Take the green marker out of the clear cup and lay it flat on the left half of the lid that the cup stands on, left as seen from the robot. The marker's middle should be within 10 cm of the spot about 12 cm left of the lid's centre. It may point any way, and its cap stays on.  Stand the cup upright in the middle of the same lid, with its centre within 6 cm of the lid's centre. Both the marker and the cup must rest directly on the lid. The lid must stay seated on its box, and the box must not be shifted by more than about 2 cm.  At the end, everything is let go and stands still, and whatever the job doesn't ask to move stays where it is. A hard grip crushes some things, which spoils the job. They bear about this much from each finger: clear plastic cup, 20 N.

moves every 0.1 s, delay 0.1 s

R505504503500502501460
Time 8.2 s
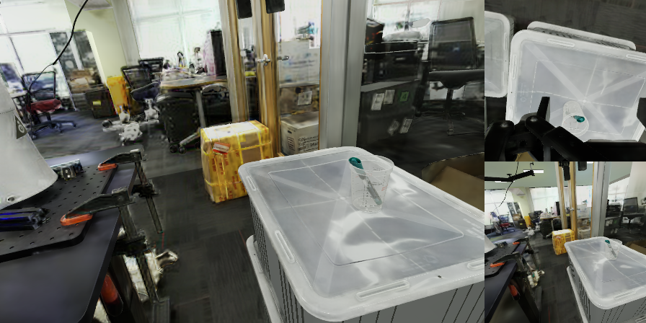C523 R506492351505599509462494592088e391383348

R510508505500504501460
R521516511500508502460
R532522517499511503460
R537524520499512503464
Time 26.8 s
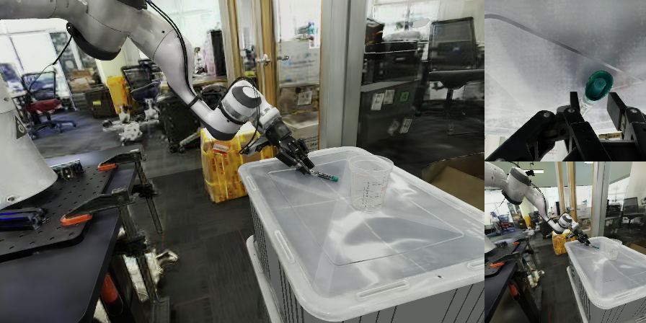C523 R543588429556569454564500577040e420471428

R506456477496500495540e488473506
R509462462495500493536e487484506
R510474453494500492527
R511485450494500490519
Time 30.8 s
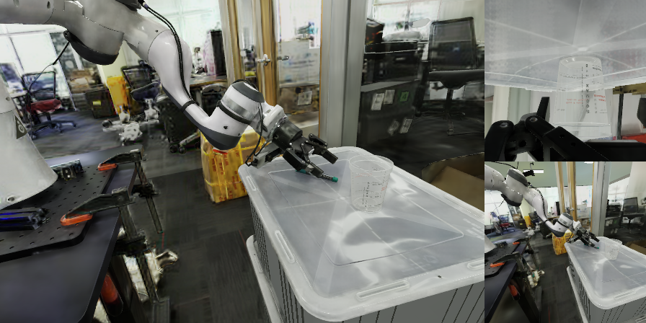C523 R551575398567550445563500577089e417474429

R529517475
R533516476
R528513483e532508483
R525509488e529503484
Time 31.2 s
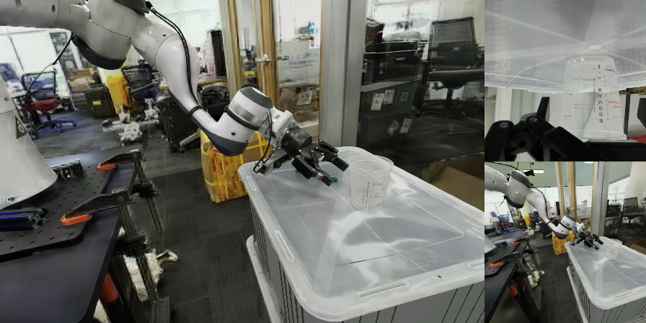C523 R556578390566550444565500576089e422477427

R522506492
R517505496
R516504496
R514504496
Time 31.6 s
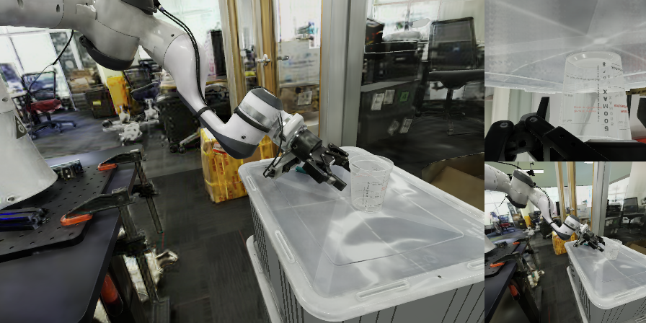C523 R561579387566549444564501577089e428478424

R513504496
R513504495e518497489
R513505495e519496489
R514504494
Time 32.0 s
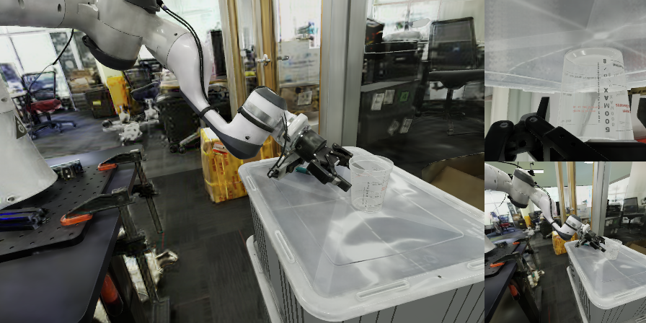C523 R564579385567549444564501577089e430478422

R511504496
R509504498
R507504500
R505504501
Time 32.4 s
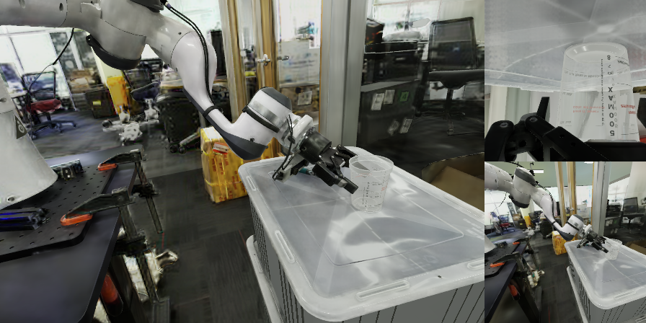C523 R566579383567549444564501577089e433478420

R504504501e511493494
R503504501e510493494
R503504501
R502503501
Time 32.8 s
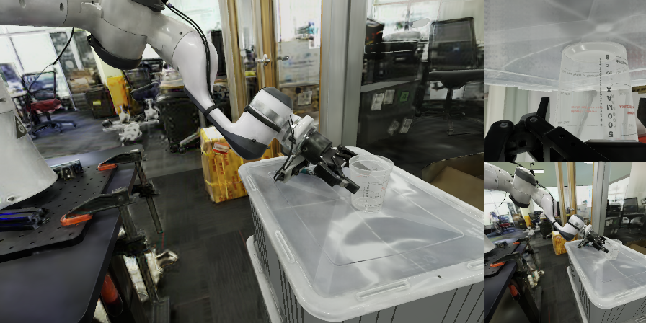C523 R567579383568548445563501578089e434477420

R500503502
R499502502
R498501501
R498501500
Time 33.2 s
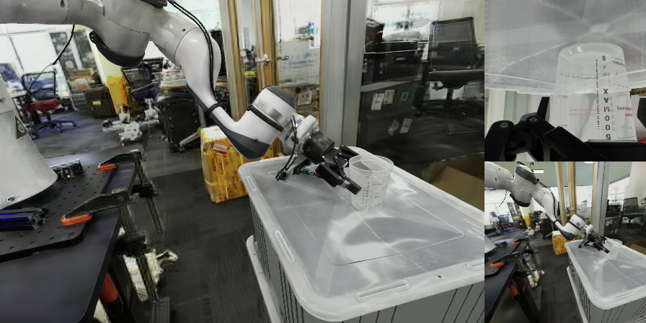C523 R568579384567550445564499577089e436476419

R498501499
R498500498
R499500498
R499499498
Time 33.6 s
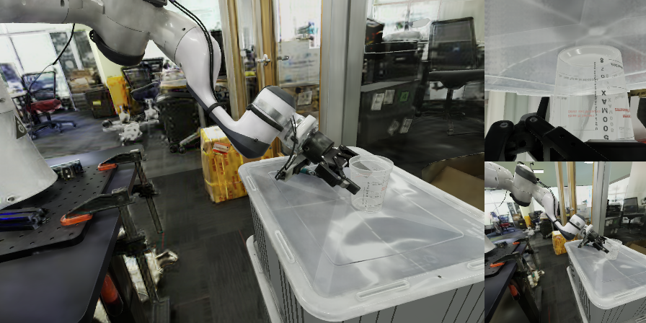C523 R567580384567551446564499577089e436476419

R499499498
R499499498
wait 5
R500499501499500500495
R500499501499500500495
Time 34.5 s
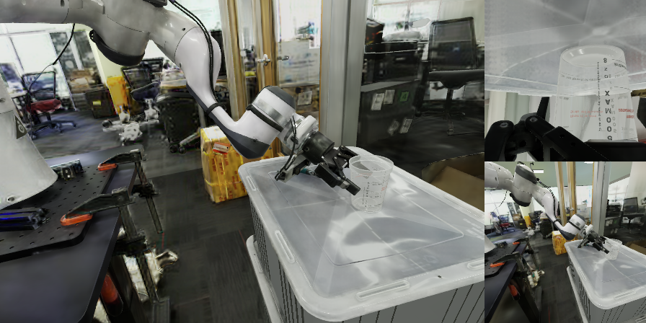C523 R567580383566551445564499577089e436476419

hold
hold
hold
hold
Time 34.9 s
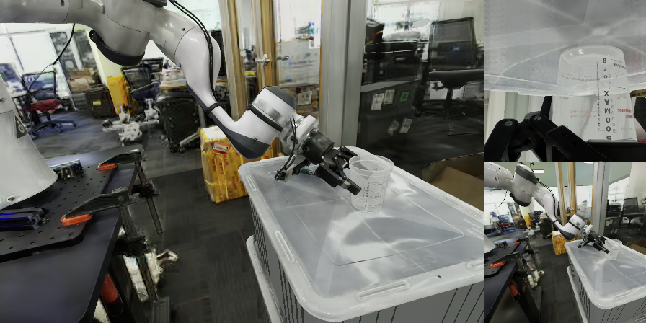C523 R567580384566551445564500577084e436476419

hold
hold
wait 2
R501498499
R502497499
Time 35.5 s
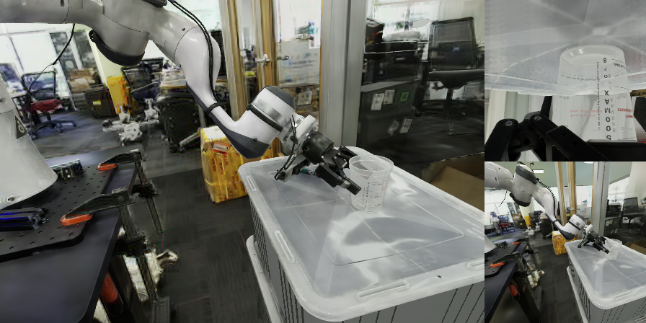C523 R567580384566551445564500577084e436475419

R503491498
R504485497
R501475499
R497468501
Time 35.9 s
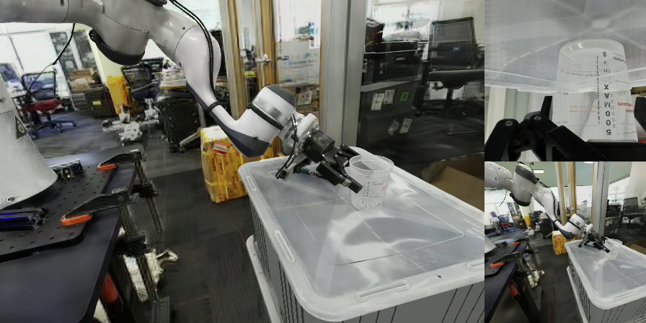C523 R568578383567550445564500577084e435474419

R492471504
R488477506e492472508
R489487504e495479505
R491493501
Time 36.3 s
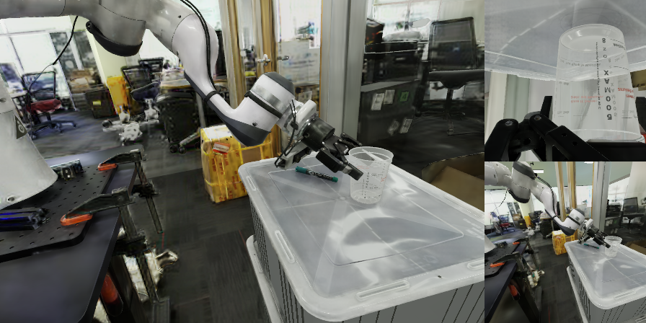C523 R568570385567549444563501577084e434469421

R493498498
R494501498
R495502499503501499500
R495503501503501499500
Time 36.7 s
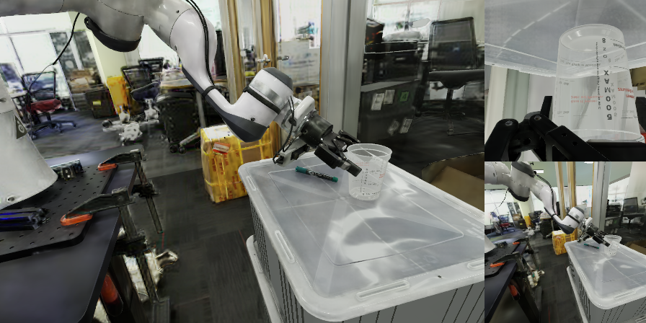C523 R567569384567549444563502578084e433467421

R496502501
R498501502
hold
hold
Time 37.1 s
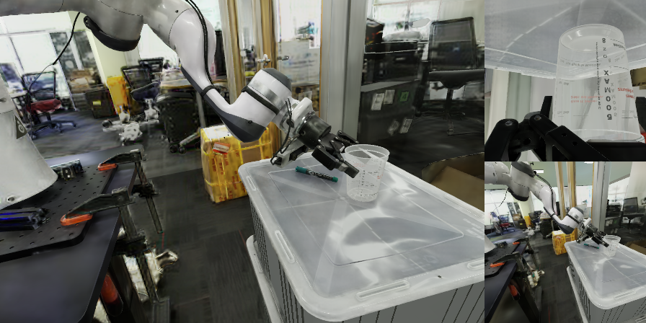C523 R565569384567550444564500577084e433467421

hold
hold
hold
hold
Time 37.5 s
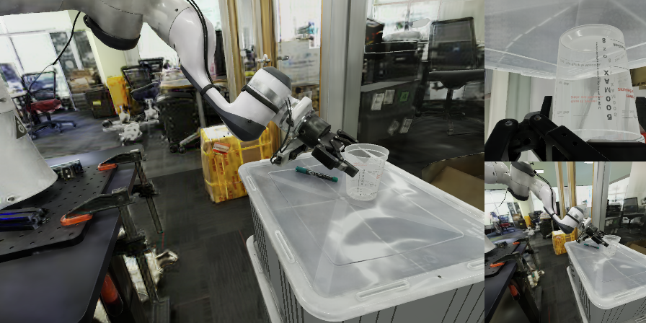C523 R565569385567550445564500577084e433466421

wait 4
R498501502
R494501504
R484501511
R476501516
R476500516
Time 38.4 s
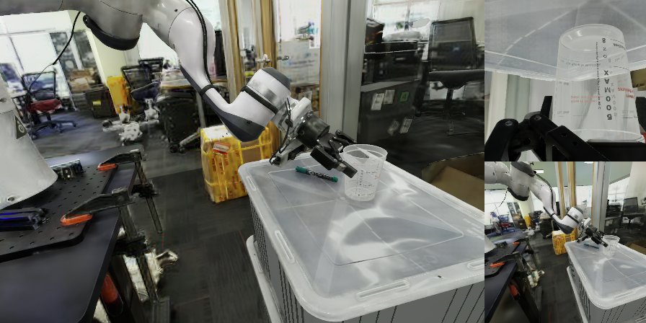C523 R564570386567551445563500577084e432466422

R478505513
R483508508
R487511504
R491508501
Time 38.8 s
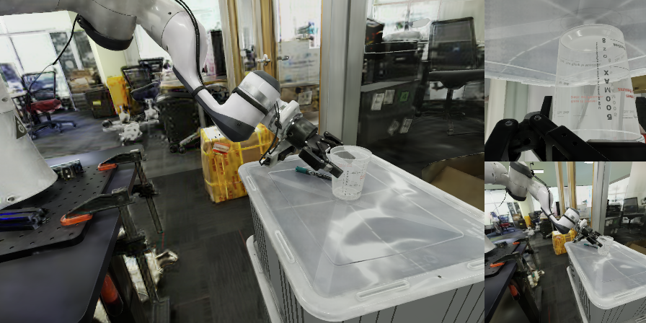C523 R558572391567551447562499578084e428466424

R495507499
R498507498498502498500e501504499
R499507497498502498500e502506499
R500509497498502498500
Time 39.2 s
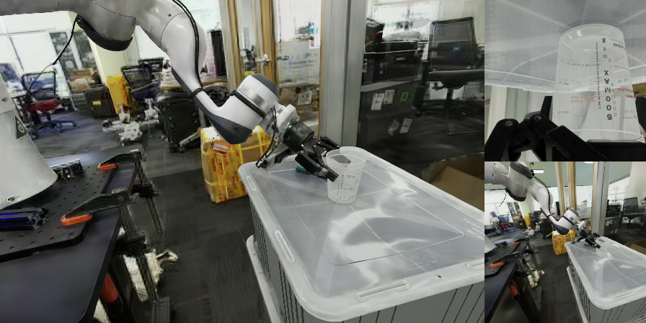C523 R556575392567552447563499578084e428466425

R502509497498502498500
R503508497497501498500
R504508497497501498500
R504507498497501498500e506507496
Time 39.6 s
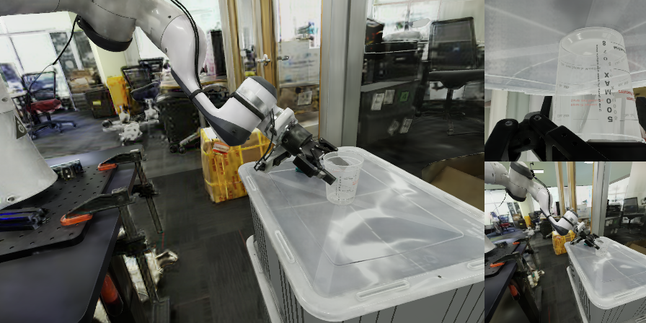C523 R555577392567553447563499578084e428467425

R504505498497501498500e506505496
R505503498498502498500
R505501498498502498500
R505500498498502498500
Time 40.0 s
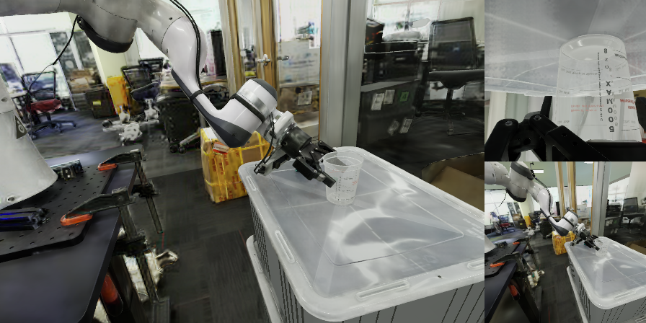C523 R555578391567552447562500578084e429468424

R504500498498502499500
R503501499
R502501499
hold
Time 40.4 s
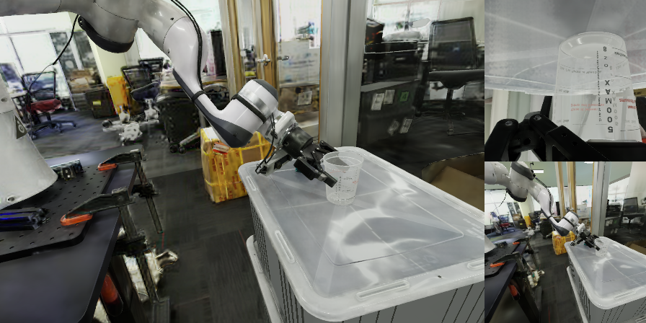C523 R556578391567551445563500577084e429468424

hold
hold
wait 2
R500500500500500500505
R500500500500500500505
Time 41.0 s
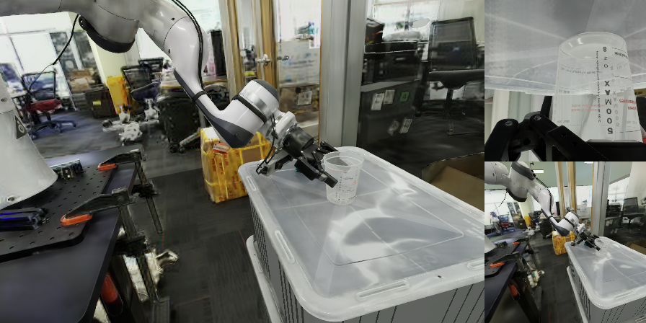C523 R556578391567551445564500577084e430468423

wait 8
R497500502
R494500505
R487500511
R480499517
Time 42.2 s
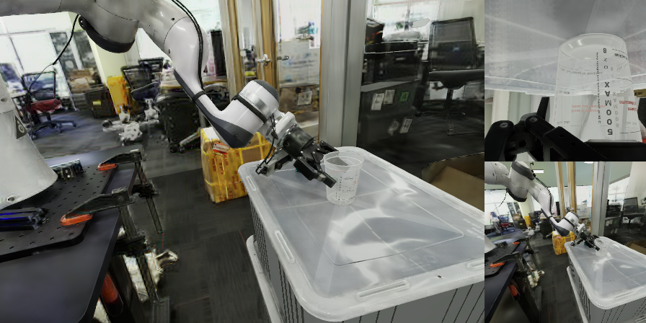C523 R556578391566551445564500577089e429468424

R471491523501500501500
R464483526503501503500
R460465525507502507500
R459450522510503511500
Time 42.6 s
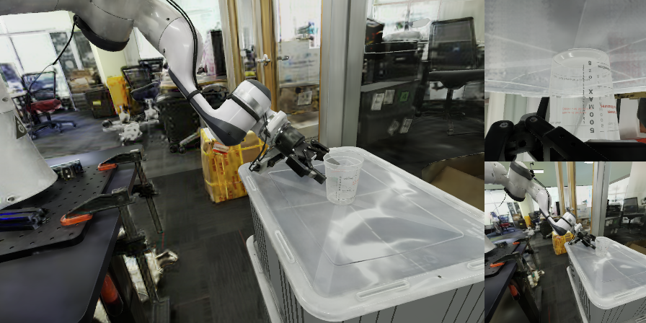C523 R551578399567552447562500579089e426464426

R459441519511503515500
R458439517513502517500
R461451512511501516500
R465465508510501514500
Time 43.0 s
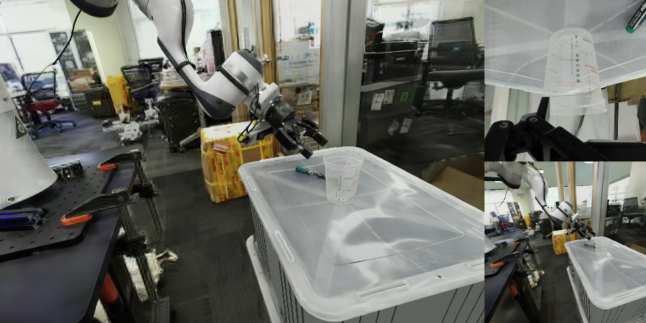C523 R545563406562561451563499578089e423446425

R472482502507501511500
R479493499504501508500
R484499497502500505500
R487502496500500504500
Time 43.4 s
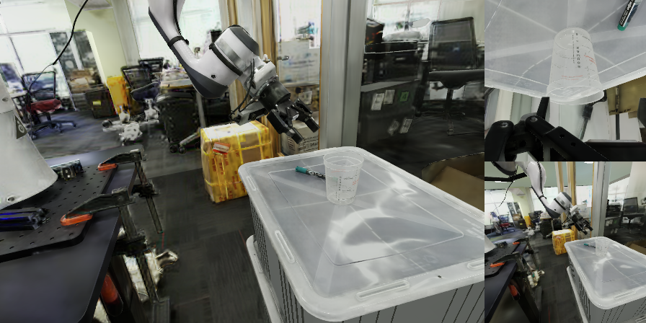C523 R540556408556569455564498577089e423432420

R489502497
R491501497
R493499498
R495498498
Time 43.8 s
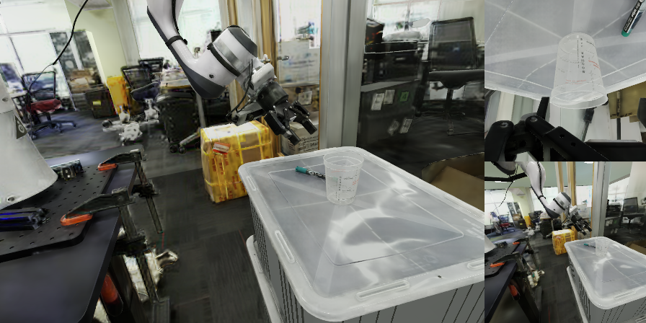C523 R538557408555570455563500577089e423431419

R498498499
R499499499
hold
hold
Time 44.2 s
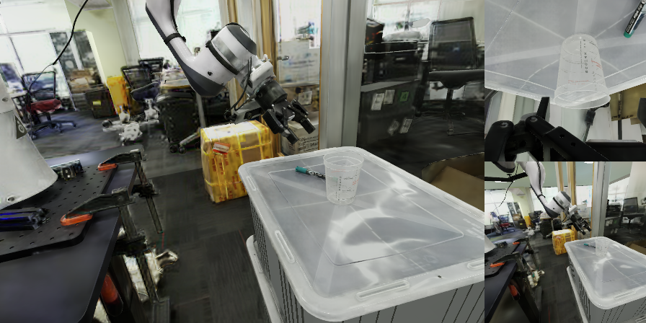C523 R537556407554571455564500577089e423429418

hold
hold
hold
hold
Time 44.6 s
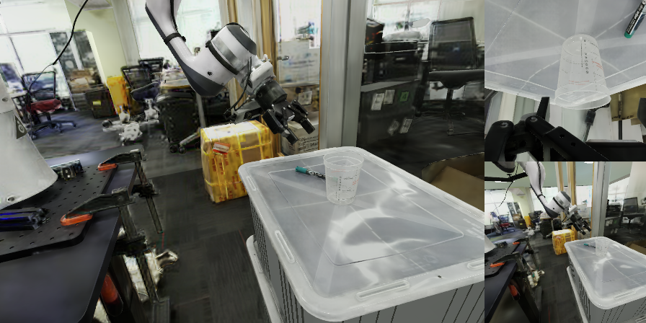C523 R537556407554571455564501577089e423429418

hold
hold
hold
hold
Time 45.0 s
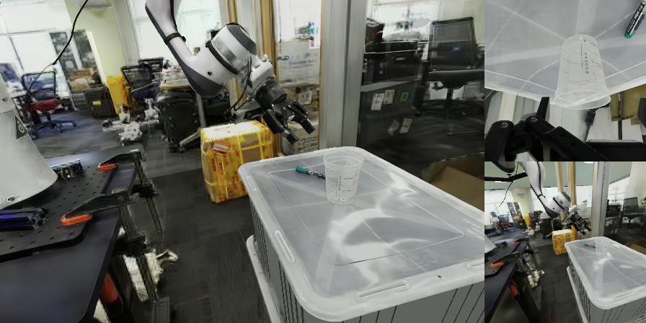C523 R537556407554571455564501577089e423429418

hold
hold
hold
hold
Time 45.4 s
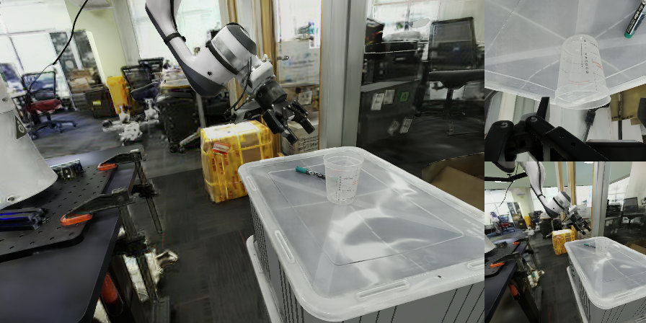C523 R537556407554571455564501577089e423429418

done
